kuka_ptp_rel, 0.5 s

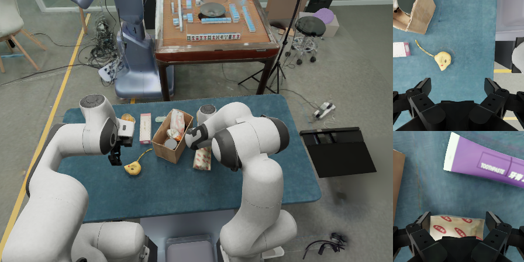R joints 12 24 2 -131 -2 155 -22, 511 -122 26, 0 0 -100, -13 -99 0, 85. L joints 0 -41 -1 -153 0 112 45, 329 246 310, 0 1 -100, -100 1 0, 85. Camera -129 -33 1147, 55 -4 -83, -5 -100 1

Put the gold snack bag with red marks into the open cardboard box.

R: PTP_REL {A1 0.31, A2 -0.79, A3 0.11, A4 -2.14, A5 -0.14, A6 1.36, A7 0.58}
R: GRIP(81.0)
